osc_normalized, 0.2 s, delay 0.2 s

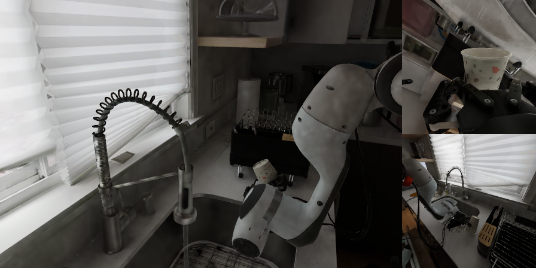R 465 -312 80, 6 -100 4, 84 3 -54, 75. Camera 321 529 557, 41 -84 -36, -90 -44 0

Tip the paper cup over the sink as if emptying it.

[0.001, -0.002, 0.003, 0.004, -0.231, 0.004, -0.79]
